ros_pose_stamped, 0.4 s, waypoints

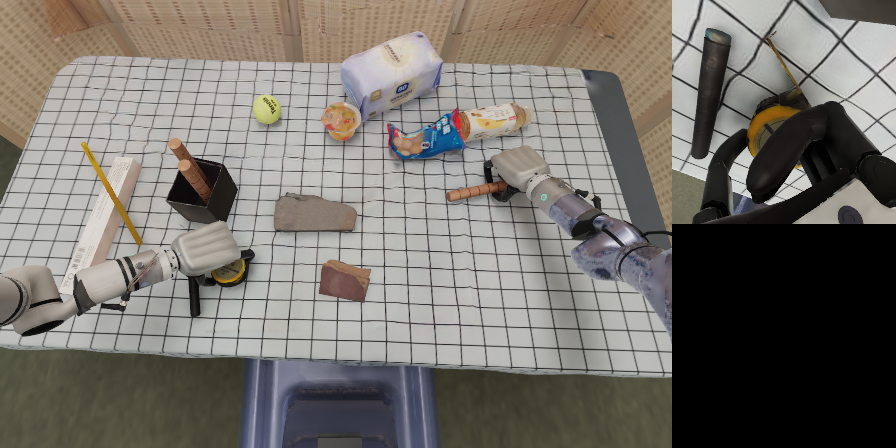R 515 -341 12, -5 24 -97, 98 22 0, 22, tips -7 93 116, -20 114 142, -22 77 84, -37 81 73, -51 82 59. L 318 231 25, -21 -15 -97, 58 -82 0, 72, tips -1 77 137, 14 141 149, 16 79 82, 31 83 70, 47 86 60. Camera 142 7 739, 36 1 -93, 1 -100 -1
right_pose: {position: {x: 0.5150, y: -0.3410, z: 0.0121}, orientation: {x: -0.619, y: -0.775, z: -0.079, w: 0.097}}
right_gripper: {position: 0.0217}
right_thumb: {thumb_x: -0.0066, thumb_y: 0.0932, thumb_z: 0.1161}
right_index: {index_x: -0.0203, index_y: 0.1138, index_z: 0.1421}
right_middle: {middle_x: -0.0216, middle_y: 0.0769, middle_z: 0.0845}
right_ring: {ring_x: -0.0372, ring_y: 0.0815, ring_z: 0.0731}
right_little: {little_x: -0.0510, little_y: 0.0817, little_z: 0.0588}
left_pose: {position: {x: 0.3176, y: 0.2312, z: 0.0249}, orientation: {x: 0.945, y: 0.299, z: -0.126, w: 0.038}}
left_gripper: {position: 0.0723}
left_thumb: {thumb_x: -0.0011, thumb_y: 0.0766, thumb_z: 0.1370}
left_index: {index_x: 0.0140, index_y: 0.1414, index_z: 0.1493}
left_middle: {middle_x: 0.0160, middle_y: 0.0793, middle_z: 0.0817}
left_ring: {ring_x: 0.0314, ring_y: 0.0834, ring_z: 0.0703}
left_little: {little_x: 0.0471, little_y: 0.0864, little_z: 0.0598}

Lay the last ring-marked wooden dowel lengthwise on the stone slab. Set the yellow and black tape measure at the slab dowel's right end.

right_pose: {position: {x: 0.5140, y: -0.3414, z: 0.0546}, orientation: {x: -0.619, y: -0.776, z: -0.078, w: 0.096}}
right_gripper: {position: 0.0000}
right_thumb: {thumb_x: -0.0067, thumb_y: 0.0930, thumb_z: 0.1163}
right_index: {index_x: -0.0202, index_y: 0.1134, index_z: 0.1419}
left_pose: {position: {x: 0.3176, y: 0.2309, z: 0.0588}, orientation: {x: 0.945, y: 0.300, z: -0.126, w: 0.037}}
left_gripper: {position: 0.0274}
left_index: {index_x: 0.0140, index_y: 0.1412, index_z: 0.1493}
